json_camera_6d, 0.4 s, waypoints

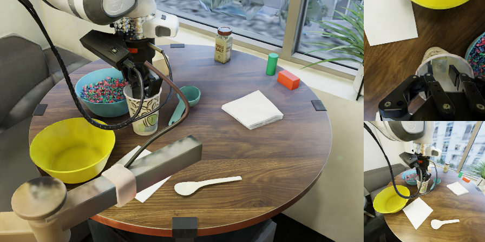R -93 -51 877, 1 79 61, -66 -45 60, 35. Camera 583, 0 -79 -61
{"arm": {"position": [-0.093, -0.051, 0.877], "rotation": [-0.751, 0.406, -0.521, -0.660, -0.455, 0.598], "gripper": 0.035}}

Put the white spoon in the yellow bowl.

{"arm": {"position": [-0.087, -0.082, 0.846], "rotation": [-0.767, 0.378, -0.518, -0.641, -0.472, 0.605], "gripper": 0.036}}
